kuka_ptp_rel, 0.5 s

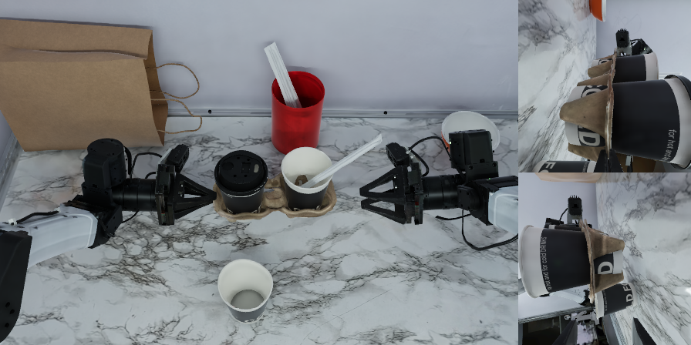R joints 10 129 90 -11 -73 43, 460 -160 125, 3 98 -22, -3 -22 -98, 40. L joints -14 131 80 32 72 -76, 457 116 126, 5 -99 -11, 6 -11 99, 3. Camera 2 0 864, 57 3 -82, 3 -100 -2

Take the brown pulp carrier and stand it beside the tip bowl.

R: PTP_REL {A1 -0.02, A2 0.12, A3 0.29, A4 -0.53, A5 -0.10, A6 -0.48}
L: PTP_REL {A1 0.00, A2 -0.07, A3 -0.01, A4 -0.07, A5 0.25, A6 0.19}
L: GRIP(2.0)
